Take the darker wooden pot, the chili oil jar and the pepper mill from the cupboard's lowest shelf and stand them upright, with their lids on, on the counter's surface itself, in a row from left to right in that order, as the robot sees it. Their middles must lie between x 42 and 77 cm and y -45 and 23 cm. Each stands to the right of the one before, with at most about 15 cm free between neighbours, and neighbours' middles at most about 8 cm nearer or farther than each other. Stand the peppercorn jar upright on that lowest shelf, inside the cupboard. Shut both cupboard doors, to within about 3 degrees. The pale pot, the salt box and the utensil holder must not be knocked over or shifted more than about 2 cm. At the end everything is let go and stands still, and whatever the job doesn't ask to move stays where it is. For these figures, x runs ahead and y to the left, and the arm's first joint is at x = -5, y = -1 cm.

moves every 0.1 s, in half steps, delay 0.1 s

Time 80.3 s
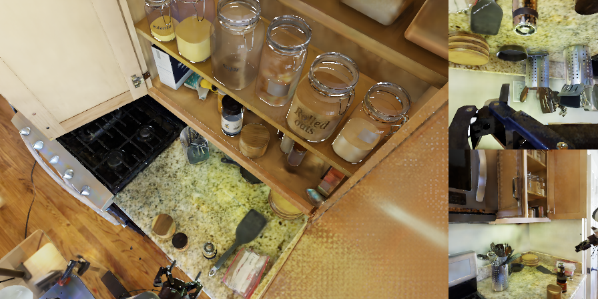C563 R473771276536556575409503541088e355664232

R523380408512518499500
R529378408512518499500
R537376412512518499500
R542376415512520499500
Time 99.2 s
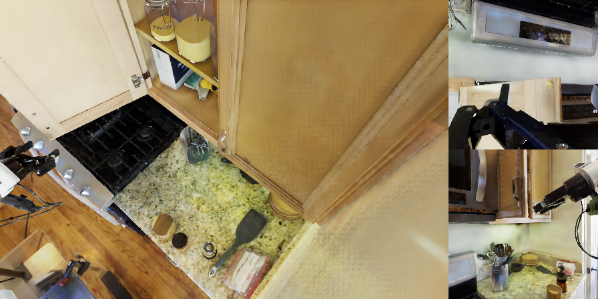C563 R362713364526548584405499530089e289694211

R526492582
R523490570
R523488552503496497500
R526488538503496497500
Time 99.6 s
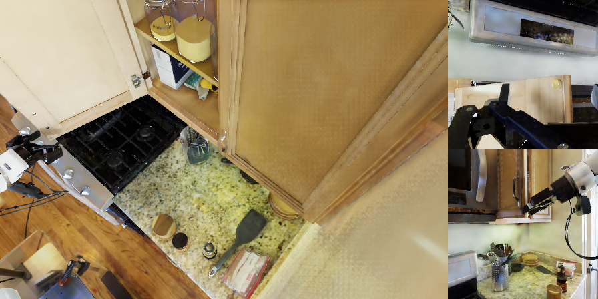C563 R365713372526549583405499530089e292689219

R545490510503500495500
R562490484503502495500
R555490482503502495500
R560494462503506495500
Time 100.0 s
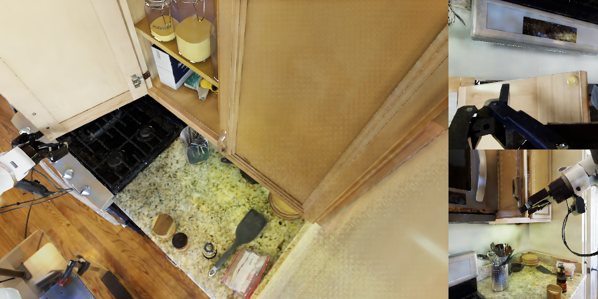C563 R370712371526548584405498531089e294686221

R563498446501508496500
R569500428501510496500
R553500439500508494500
R554502434500508494500
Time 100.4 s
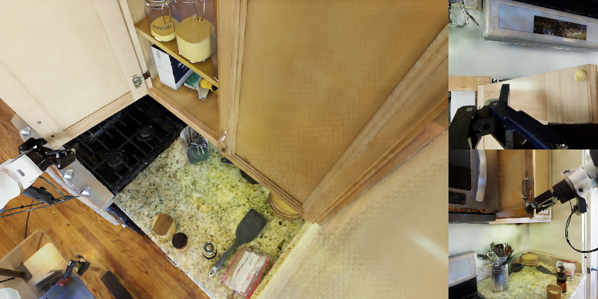C563 R378711364530547583407497536089e294687218

R556504434498508492500
R564504425498510492500
R549504440496506493500
R554504441496506493500e502506477
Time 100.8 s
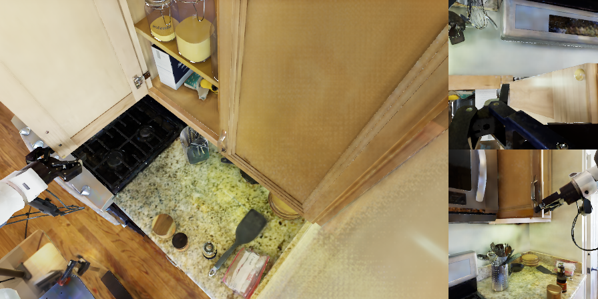C563 R386711356535546582409497541089e292689215

R557504440496506493500e504502478
R568506434494508495500
R554506449494504495500
R558506450494504495500
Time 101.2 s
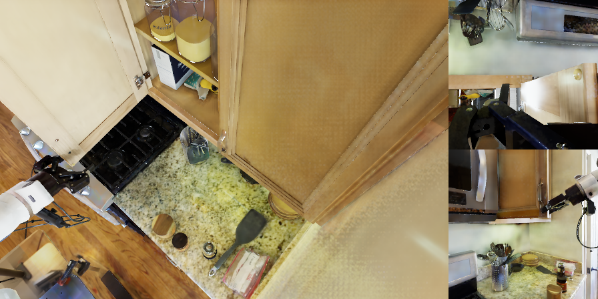C563 R395711348539546580411497546089e292689214

R565506452494506493500
R576506447494508493500
R562506457494506493500
R571506458494506493500
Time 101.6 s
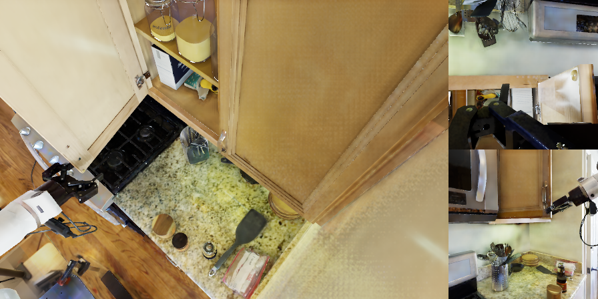C563 R403711341542546578413496549089e293689213

R581506462494506493500
R595506460494506493500
R579508471494504495500
R586508475494504495500
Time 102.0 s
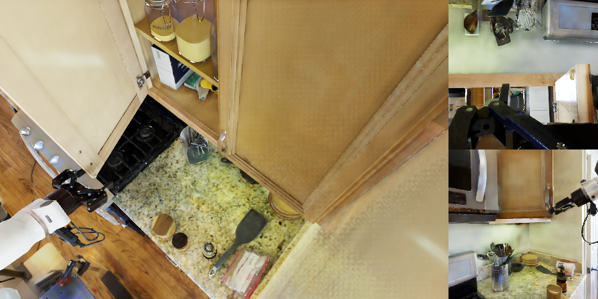C563 R413711335546546576415497552089e294687215

R592508479495506497500
R603504482495506497500
R587502491495506497500
R594500495496506495500
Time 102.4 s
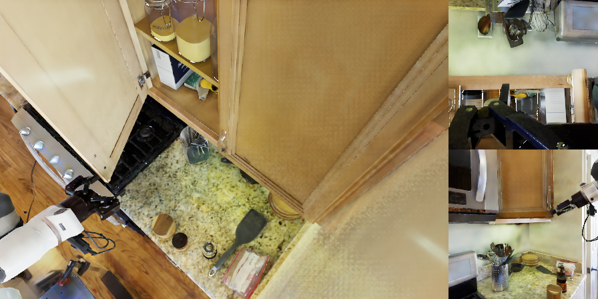C563 R423712331548547574417497555089e298683218

R602500499496506495500e580438539
R614500498496508495500
R596500501496506495500
R604502507497508497500
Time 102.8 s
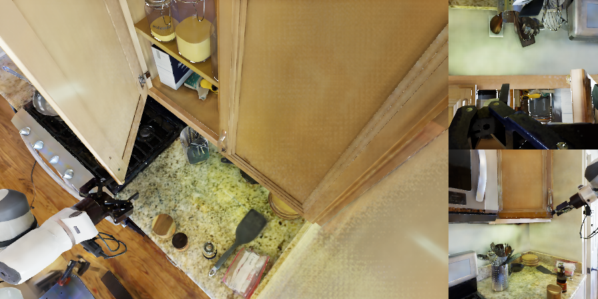C563 R433711329550547573418498558089e305677222

R609502510496508495500
R620500511496508495500
R599502511496506495500
R605504517497508497500
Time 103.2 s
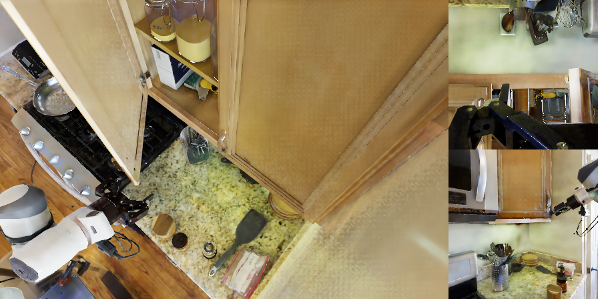C563 R444711329553547571420498561089e313672226

R611504522497508497500
R620504525496508495500
R600506521496506495500
R606508527496506495500
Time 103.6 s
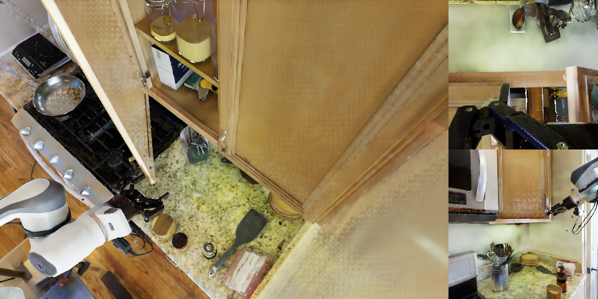C563 R457711331555547569423498563089e324668232

R608508533496506495500
R617508537496506495500
R597508532496504495500
R599510540494502495500
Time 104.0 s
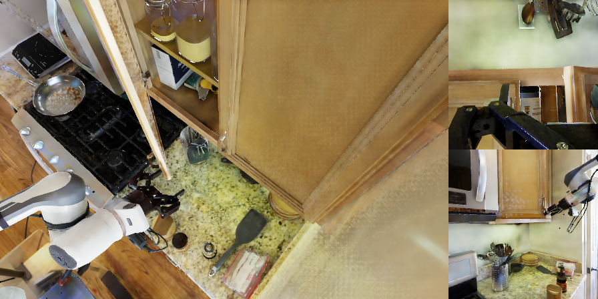C563 R467710333556546568424497565089e334665235

R603512547494500495500
R609512553494500495500
R592512544494502495500
R594514552497502497500
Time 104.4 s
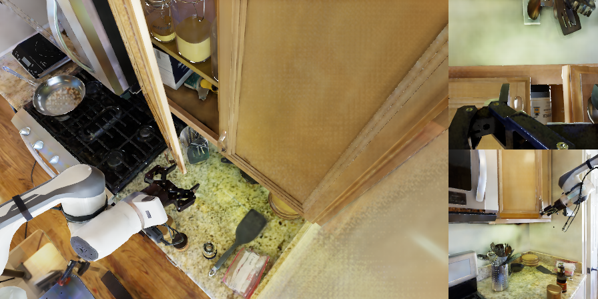C563 R477710338556547568423498564089e345664239

R596514557
R602512564
R605512567
R604514570
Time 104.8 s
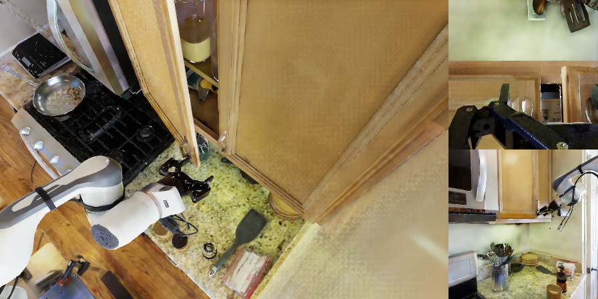C563 R487710345556547568423499564089e357665243

R592514565
R579514558
R565512550
R553512545
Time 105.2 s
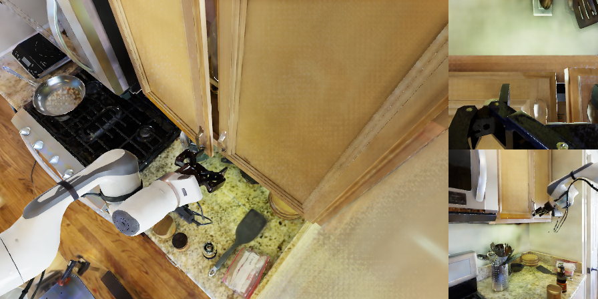C563 R496710351556548567424499565089e367667246

R540512538
R532512532
R526512526
R523514520
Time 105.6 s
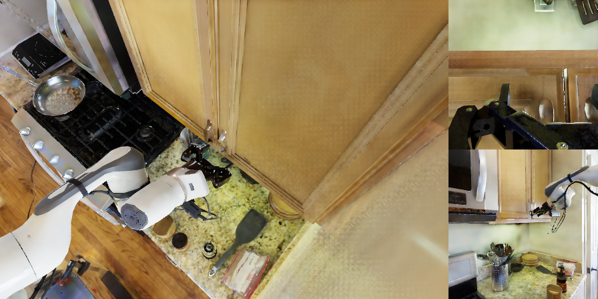C563 R499710354556548568424498565089e372668247

R520514517
R519516515
R509514502
R494510487
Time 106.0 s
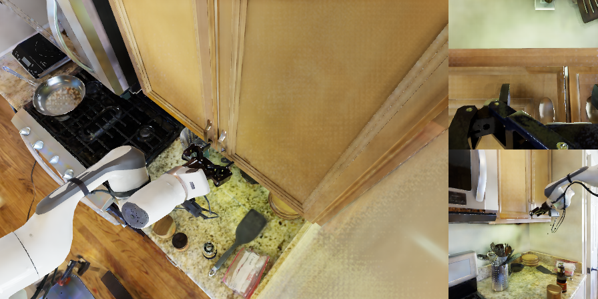C563 R500710355557547568424499565089e372668247

R481502472
R470496463
R462494457
R459496454494500495500
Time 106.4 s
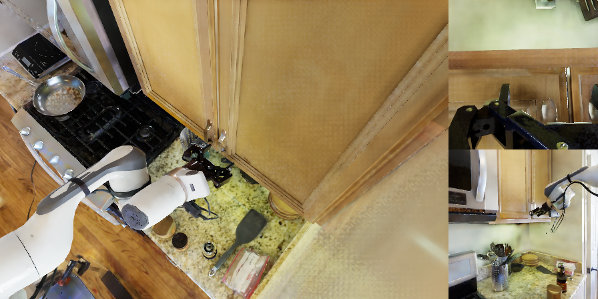C563 R499709353558546568425497566089e371668247

R463502459493498498500
R464506463493498498500
R467510464494498500500
R467512466494496500500
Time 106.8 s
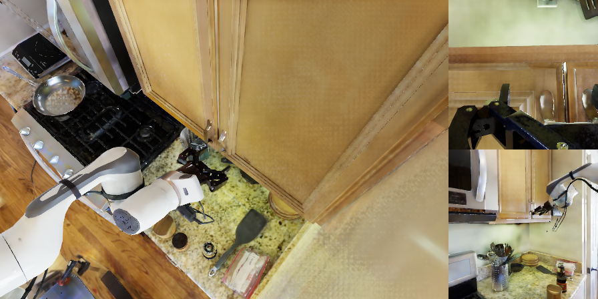C563 R496708350559545567426498567089e367667246

R467510466494496500500
R467510466494496500500
R470508467494496500500
R473510472494496500500
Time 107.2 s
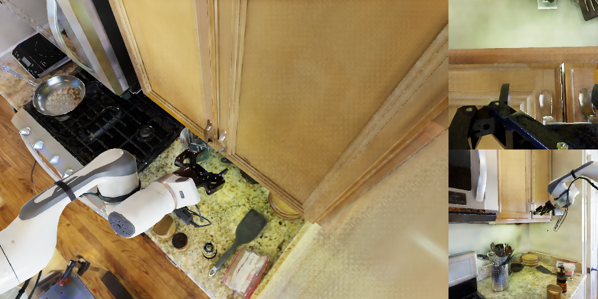C563 R494707347559545567426498567089e364666245

R476512476494494500500
R479512479494494500500
R482512480494494500500
R482512482496496499500
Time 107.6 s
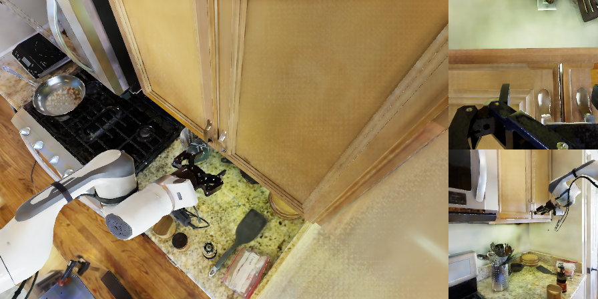C563 R494707347559546567426499567089e363666244

R482512482496496499500
R485510486
R488504489
R493502496
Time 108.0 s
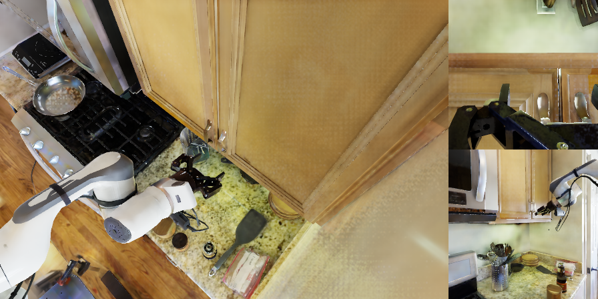C563 R492709344558547567424500566089e361665244

hold
hold
R501502504
R503500503
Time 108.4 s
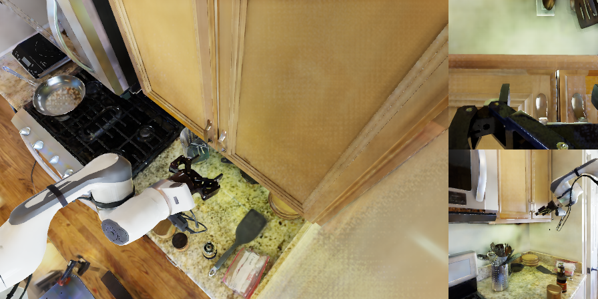C563 R491709344558547567424500565089e360665243

R503500503
R503500503
R503500503
R505500503
R505500503
R505498503
R505498503
R505498503
R505498503
R505498503
R505498503
R505498503
R505498503
R503498503
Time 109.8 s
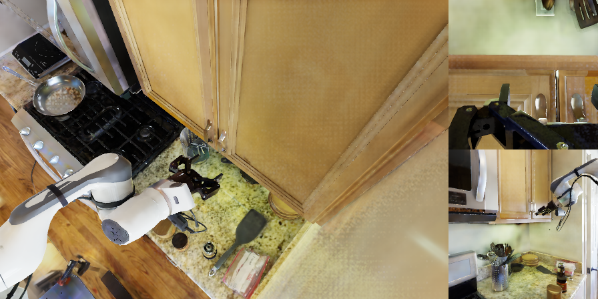C563 R491709344558547567424500565089e360665243

R502500501
hold
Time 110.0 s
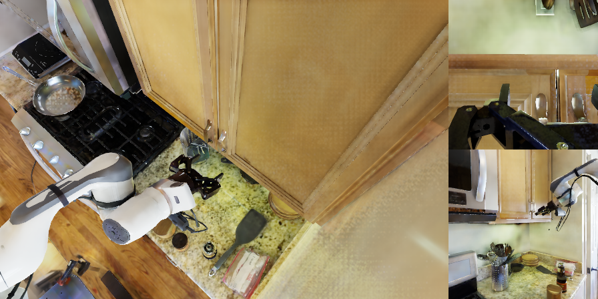C563 R491709344558547567424500565089e360665244

done
